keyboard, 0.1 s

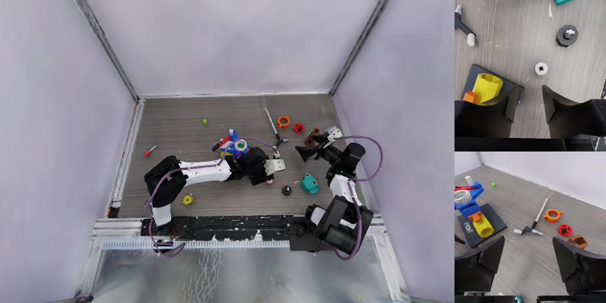R 310 781 475, -59 9 80, 80 -1 60, 88. L 128 878 369, 67 71 21, 18 13 -98, 45. Camera 956, -3 87 49, 100 3 0

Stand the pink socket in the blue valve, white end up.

-
